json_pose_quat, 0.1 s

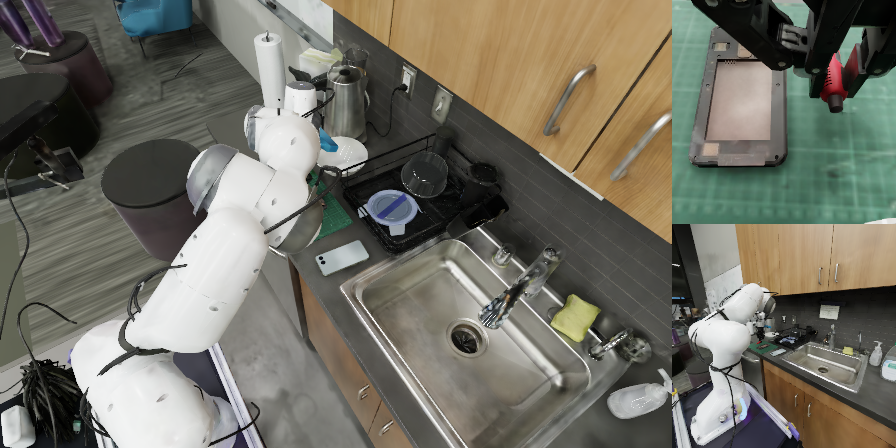R 514 484 41, -12 0 -99, 4 100 -1, 21. Camera 161 -269 909, 34 51 -79, 83 -55 0
{"arm": {"position": [0.514, 0.484, 0.041], "rotation": [0.060, -0.020, -0.998, 0.003], "gripper": 0.021}}

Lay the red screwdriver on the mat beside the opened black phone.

{"arm": {"position": [0.514, 0.485, 0.031], "rotation": [0.061, -0.022, -0.998, 0.001], "gripper": 0.000}}
